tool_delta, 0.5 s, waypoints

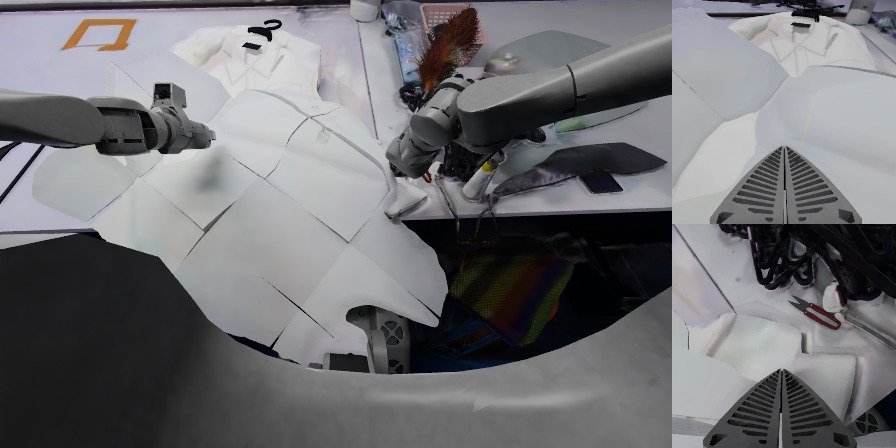R 165 581 502, -1 91 42, 78 27 -57, 0. L -348 527 586, -1 71 71, 100 0 2, 0. Base. Head 0 60. Camera 653, 0 87 50, 100 1 0

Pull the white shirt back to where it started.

R500500500500500500500 L496499502500500500500 E500499
